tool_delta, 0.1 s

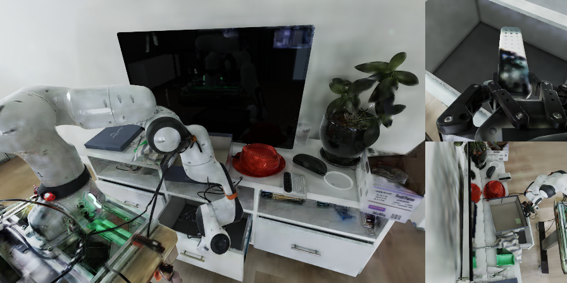R -77 926 629, -16 71 68, 98 3 20, 50. Camera 1190, -4 55 84, 100 7 0

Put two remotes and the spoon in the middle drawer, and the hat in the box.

R498501505500500500460
